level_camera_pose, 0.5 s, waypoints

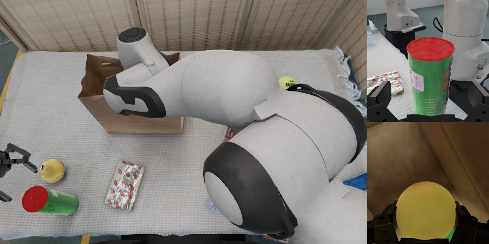R -127 785 373, -1 99 -15, -53 -13 -84, 54. L -442 684 103, 78 34 -53, -56 0 -83, 85. Camera 866, 0 92 39, 100 1 0
R468696343499599485447487416054 L390671276578534447444500417085

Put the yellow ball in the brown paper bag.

R468697345500599488447490416069 L390670276578534447444499417085
